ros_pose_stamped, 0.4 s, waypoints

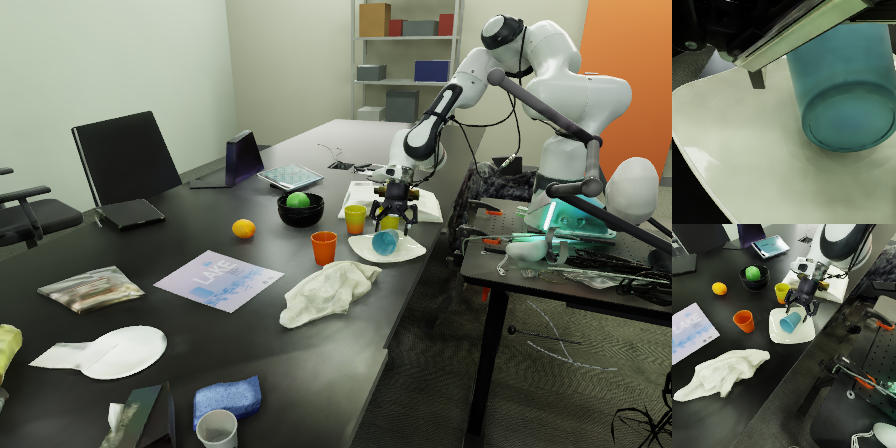R 446 35 48, -3 57 -82, 100 4 -1, 85. Camera 98 1264 614, 37 -85 -38, -92 -39 -1
pose: {position: {x: 0.4464, y: 0.0354, z: 0.0483}, orientation: {x: -0.661, y: -0.688, z: -0.202, w: 0.219}}
gripper: {position: 0.0846}

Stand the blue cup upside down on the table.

pose: {position: {x: 0.4498, y: 0.0421, z: 0.0296}, orientation: {x: -0.663, y: -0.693, z: -0.196, w: 0.206}}
